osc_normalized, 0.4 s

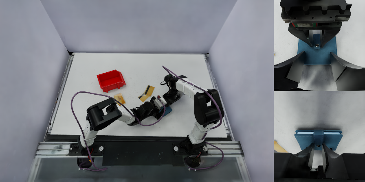R 273 -180 34, -1 0 -100, -83 -55 1, 20. L 251 -150 35, 52 -79 -33, -84 -55 0, 60. Camera -164 9 946, 51 0 -86, 0 -100 0

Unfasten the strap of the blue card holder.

[0.005, -0.006, 0.003, 0.005, 0.001, -0.007, 0.65, 0.000, -0.001, -0.002, 0.000, 0.000, 0.000, -0.27]
